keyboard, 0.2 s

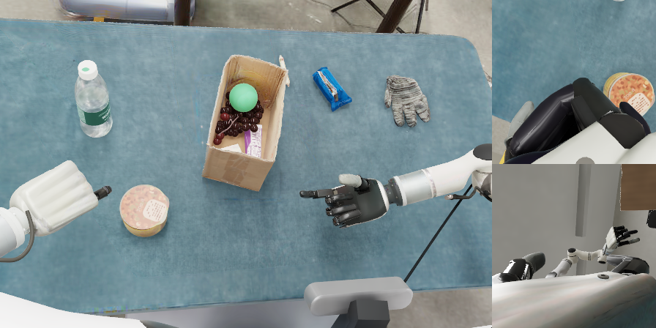R 254 701 314, -81 -59 5, -59 81 -1, 78, tips -6 85 131, -20 148 149, -16 82 75, -38 83 72, -49 78 67. L -179 707 254, -9 98 19, 88 -1 47, 96, tips 10 69 137, 33 154 146, 25 75 72, 42 70 77, 58 68 66. Camera 880, 14 89 44, 99 -15 0

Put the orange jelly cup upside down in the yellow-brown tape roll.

R> z7 L> a3 r1 z6
